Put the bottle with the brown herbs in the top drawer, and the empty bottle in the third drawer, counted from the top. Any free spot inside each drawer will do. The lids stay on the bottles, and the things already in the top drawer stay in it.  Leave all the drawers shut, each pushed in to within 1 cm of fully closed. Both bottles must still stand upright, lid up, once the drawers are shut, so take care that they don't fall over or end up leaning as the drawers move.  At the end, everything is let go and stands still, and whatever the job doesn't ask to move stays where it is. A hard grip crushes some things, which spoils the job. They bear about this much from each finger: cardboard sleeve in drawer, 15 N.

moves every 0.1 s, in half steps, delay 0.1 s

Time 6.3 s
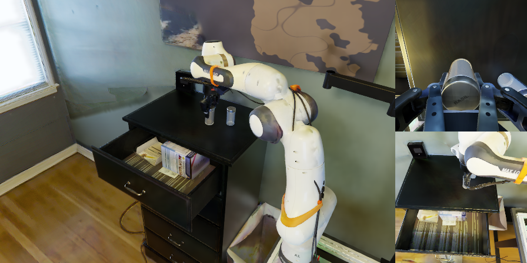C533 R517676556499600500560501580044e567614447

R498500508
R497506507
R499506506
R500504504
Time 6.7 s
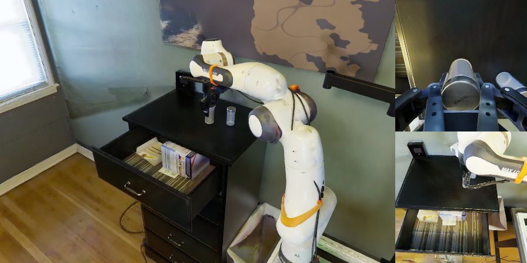C533 R516675557500600500560500580044e567614448

hold
hold
R504498500
R504498500
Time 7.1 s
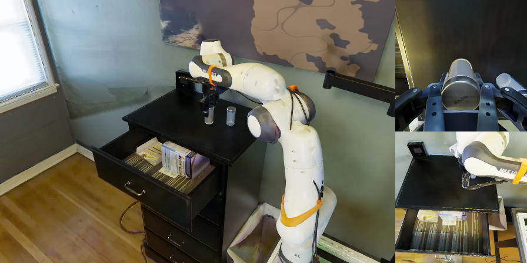C533 R516676557500600500560500580044e566615449

R503500498
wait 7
R495500484
R489500472
R470500436
R455500401
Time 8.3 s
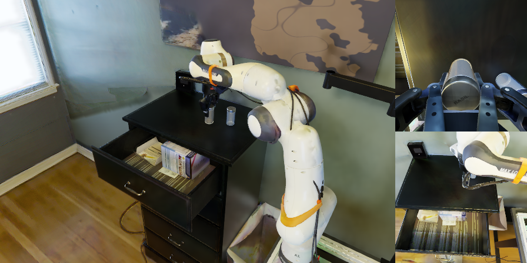C533 R516675557500600500560500580044e567614448

R436500365
R427500343
R424502332
R428506330505500504490
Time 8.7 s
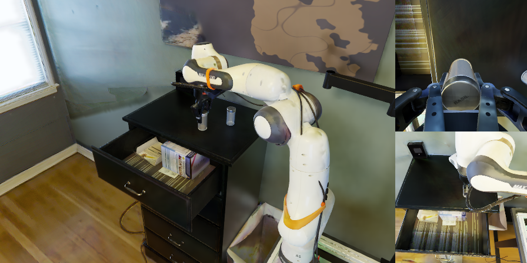C533 R506675539501600498559501580044e570610440

R432512332505500504490
R435516337505500504490
R437538348507502503490
R440560356508502505490
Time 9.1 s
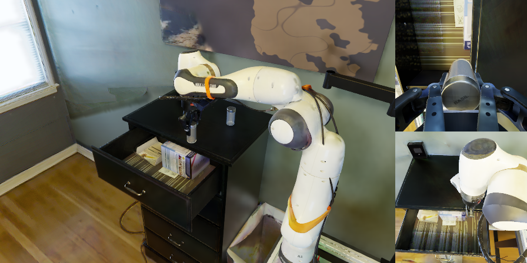C533 R494675514501600497558502581044e575606429

R451602384508502505490
R464636411505502504490
R483662449505502504490
R498676478505502504490
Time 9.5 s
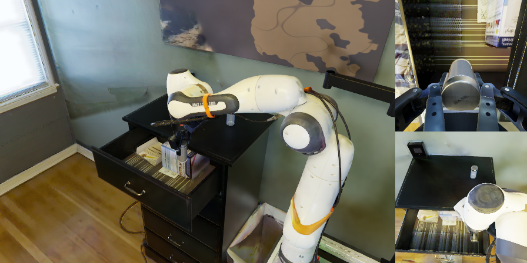C533 R486689496501600498558501581044e578605424

R502672496505502504490
R500664504
R497650507
R495640510
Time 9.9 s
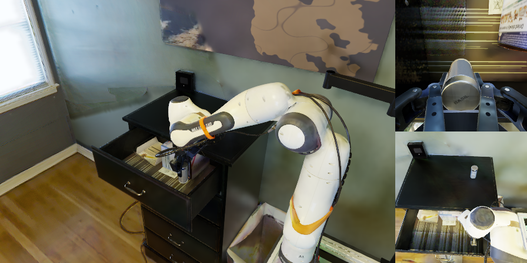C533 R486714493501600499558500582044e575605426

R493614512
R492592513
R490566511
R490546511502502506490
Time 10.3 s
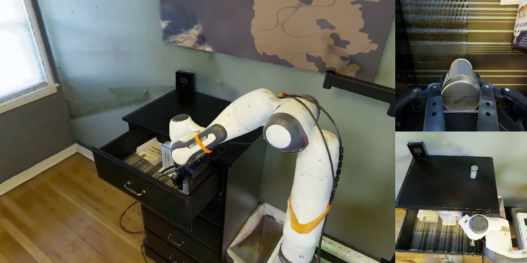C533 R487732493502600499558500582044e568608430

R490526511502502506490
R492514510502502506490
R491506508502502506490
R493504507
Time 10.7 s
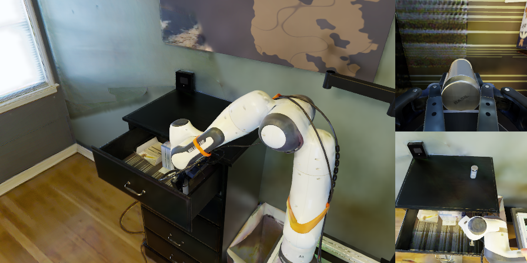C533 R487736493502600500558499582044e566609431

R493504507
R493504507
R494504506
R496504505
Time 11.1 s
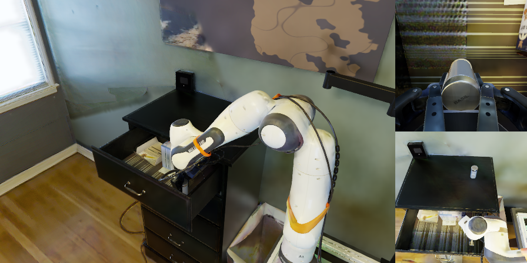C533 R486736494500600500558500581044e566609431

R498504501
R500504500
R500504500
R500504500
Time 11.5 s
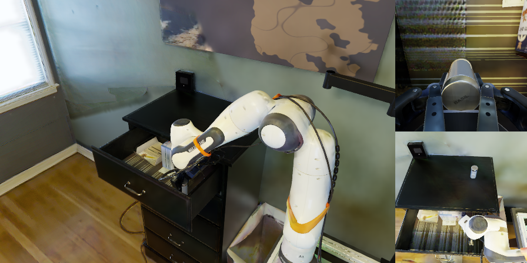C533 R486736494499600501559500581044e566609431

R500504500499500498536
R500504500499500498536
R500504500499500498536
R500502500500500500528
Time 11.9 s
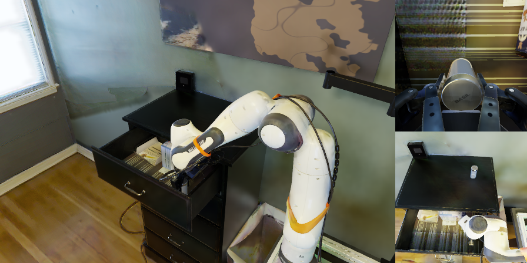C533 R486737494499600500559500581056e566609431

R498496501500500500519
R498494501500500500510
R497492499
R497492499
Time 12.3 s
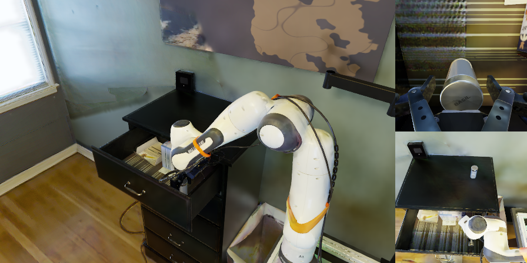C533 R486737494499600500559500581080e565609432

R497492499
R499494498
R501494497
R501496497
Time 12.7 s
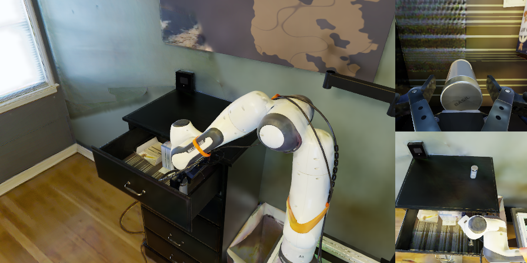C533 R485737494499600500559500581080e565609432

R502496496
R502498496
R502484496
R504470495
R503430498
R503396498
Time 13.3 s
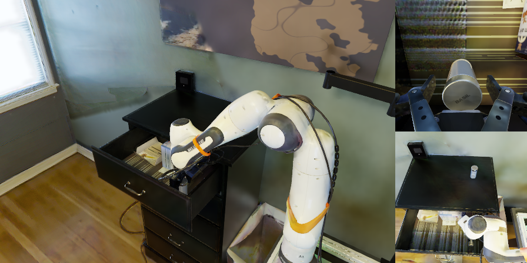C533 R485735494499600500558500581080e566608431

R503356498508500497500
R503332498517500496500
R490340480524500494460
R473356462531500492460
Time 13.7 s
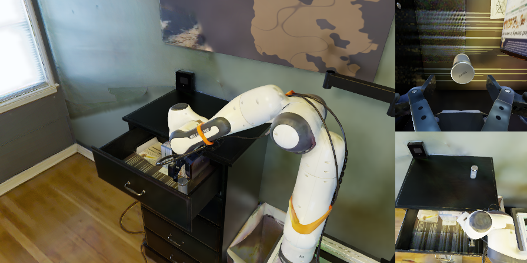C533 R484715494499600503557498582078e573606426

R440404429532500491460
R411446407533502488460
R391484394533502488460
R378504393531504489460
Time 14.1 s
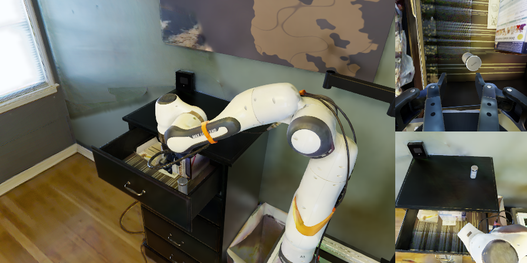C533 R476698482502599517555485582044e578604420

R377530410531504489461
R378550426531504489470
R401588464531504489479
R419618493530504490489
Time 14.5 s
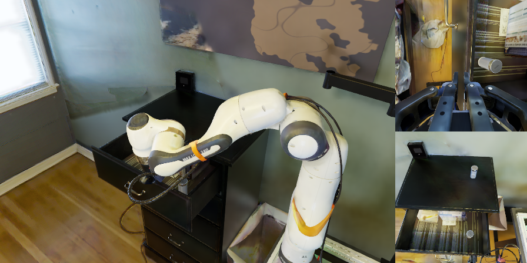C533 R460700465505595531553471579007e569606419

R454618528528504491500
R477604549526502495500
R494572561522498500500
R508544564518496502500
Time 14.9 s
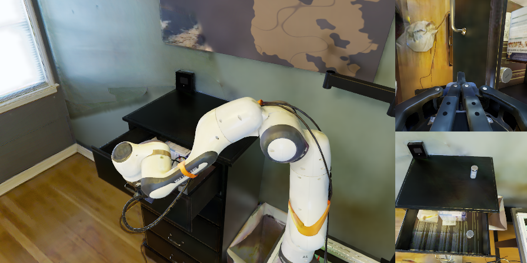C533 R455715466512589543552457574000e558610422

R524524566518496502500
R535516568518496502500
R547514577520494501500
R563512590522492500500
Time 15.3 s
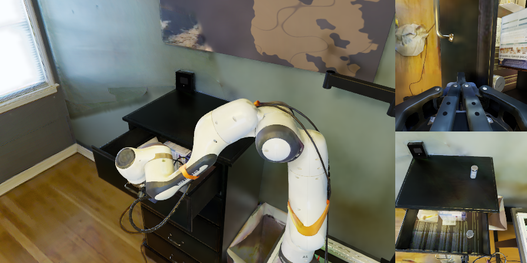C533 R457718475512586550550451572000e556611423

R581510610523492499500
R591508622525494498500
R595508624525494498500
R594508620525494498500
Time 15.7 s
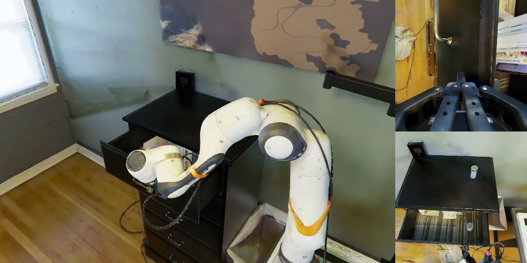C533 R465718487512580559546443568000e559610424

R590508613525492498500
R589508607523490499500
R586508604523490499500
R585508602522490500500
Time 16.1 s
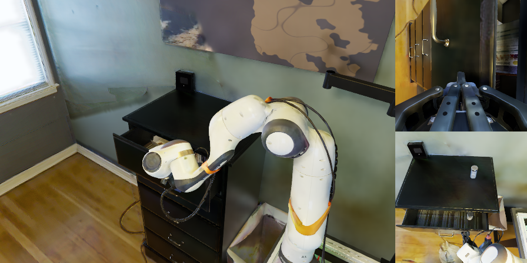C533 R477718504512571569542433561000e563608426

R579506592519492500500
R572506585517492501500
R560506566512494500500
R548506552507496503500
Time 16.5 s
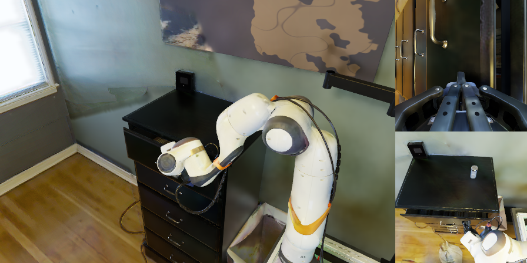C533 R487718518511563577539426555000e566608428

R541506540
R538506537
R536506534
R536506534
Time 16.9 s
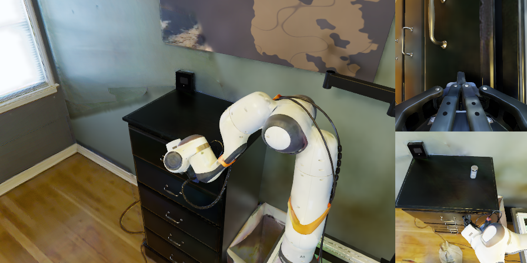C533 R491718524511562578539425554000e567608429

R528506525
R529506522
R529506522
R529506522
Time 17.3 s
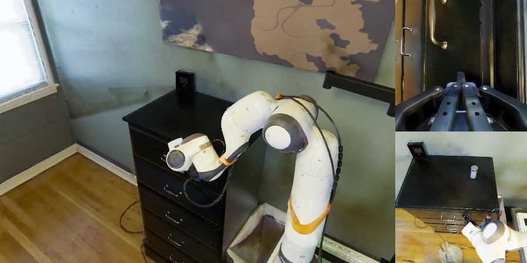C533 R492718525510562577539426555000e568608429

R529506522
R529506522
R529506522
R529506522
R520512513503498501540
R514518503503498501540
R493536478503498501537
R472548456506498501528
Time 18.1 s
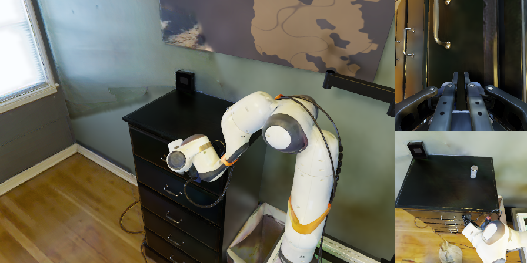C533 R491720524508563577539427556016e567608429

R449580436506496501519
R427610416507494503510
R427646431507492503500
R431670456507492503500
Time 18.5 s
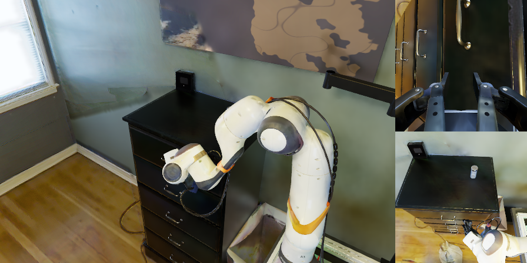C533 R485728515507562578539426555040e561610430

R445684493507492503500
R453694516507494503500
R457698526505494504500
R456700528506492506500
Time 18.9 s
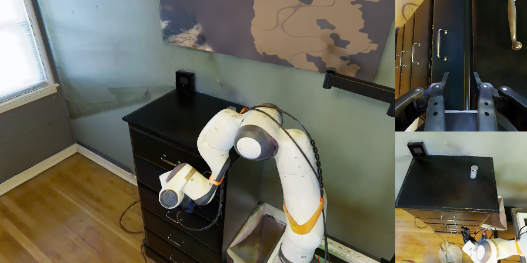C533 R479751512504559580538425554040e545620435

R455702527504492507500
R457704526504492507500
R458706523503492505500
R459706522503492505500
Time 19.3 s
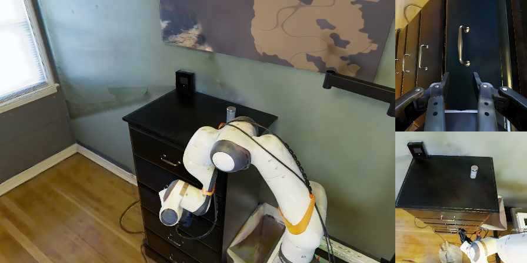C533 R476776516501557582538424552040e530638442

R461708521503492505500
R463708519503490508500
R465708523503490508500
R468708523502492506500
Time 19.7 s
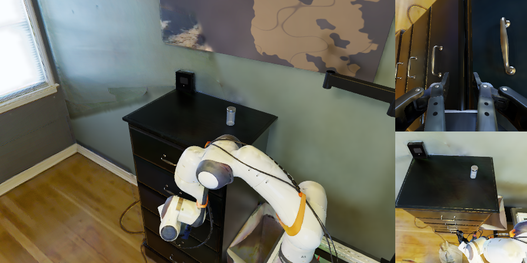C533 R471801519498555584537423552040e520660446

R472688535502494506500
R478668543500494504500
R484640556499496506500
R489618564496496505500
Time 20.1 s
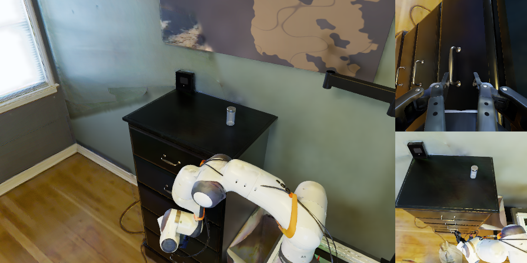C533 R467823525495552585537422550040e517682449

R493598559495496503500
R495588551491496501500
R497578535490494499500
R497574525490494499500
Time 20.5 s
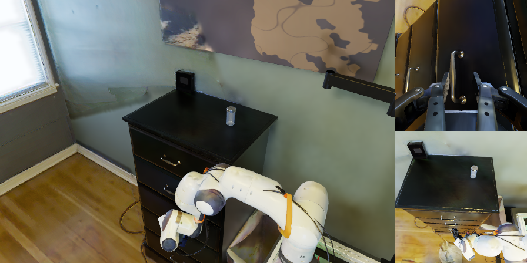C533 R466831535495550586539421548040e519696453

R503564508490494499500
R504558495490494499500
R507552486490496499500
R510548482489496498500
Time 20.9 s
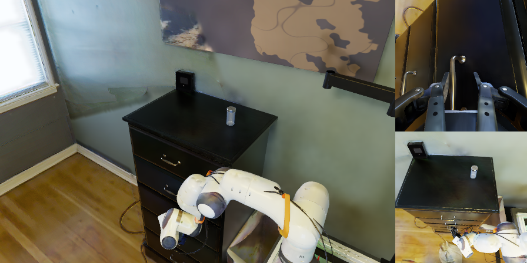C533 R464834540494550587539421548040e522702455

R511546481489496498500
R514544481489496498500
R515538483490498499500
R511526491493498500500
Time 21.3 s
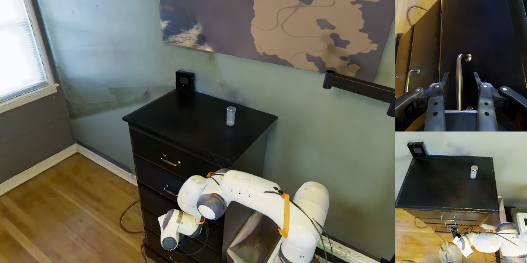C533 R465837538493552585538422550040e522703455

R504512495
hold
R496496500
R496496498
